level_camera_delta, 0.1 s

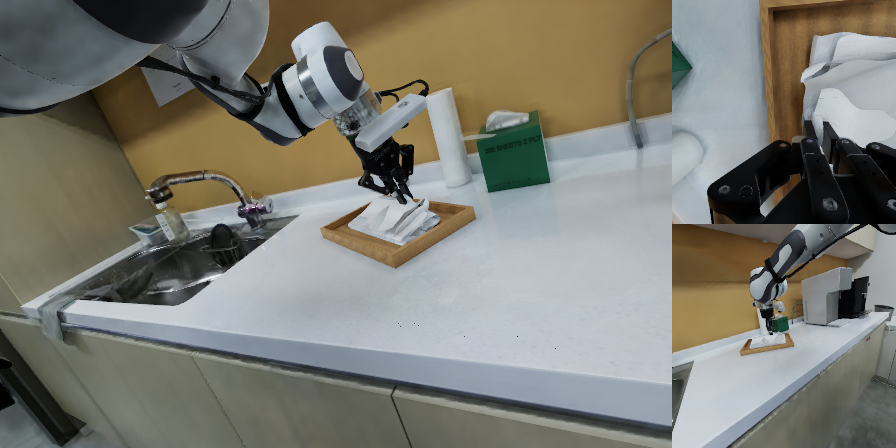R 60 233 729, 21 97 11, -89 24 -40, 9. Camera 294, -11 31 94, 94 34 0

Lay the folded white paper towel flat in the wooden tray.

R503509503499497501492
